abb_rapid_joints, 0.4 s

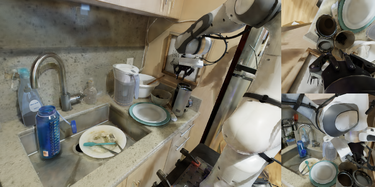R joints -17 5 -23 -120 -1 140 10, 476 -404 390, 17 -19 -97, 76 64 0, 37. Camera 30 502 687, 59 -69 -42, -71 -69 13
MoveAbsJ [-17.2,5.3,-22.8,-120.0,-1.3,139.8,10.4], vmax, fine, tool0;
g_MoveTo 37.1;

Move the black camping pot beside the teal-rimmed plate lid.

MoveAbsJ [-17.8,8.8,-22.5,-120.5,1.0,143.5,8.7], vmax, fine, tool0;
g_MoveTo 36.9;
